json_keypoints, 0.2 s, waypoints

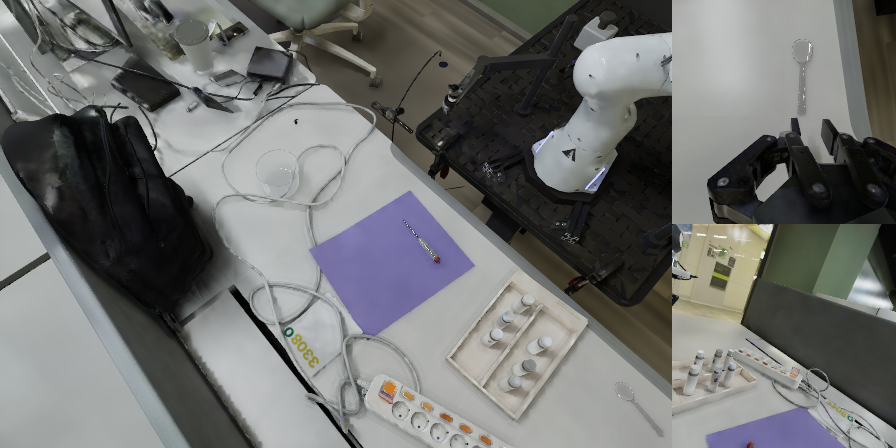R 337 524 86, -5 -34 -94, -99 16 0, 30. Camera 835 95 983, -29 -35 -89, -75 66 -1
{"arm": {"points": [342.9, 565.6, 198.6, 361.5, 520.3, 86.2, 311.9, 528.5, 86.0]}}

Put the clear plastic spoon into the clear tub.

{"arm": {"points": [336.8, 557.4, 178.8, 355.0, 512.7, 66.1, 305.2, 521.1, 66.1]}}
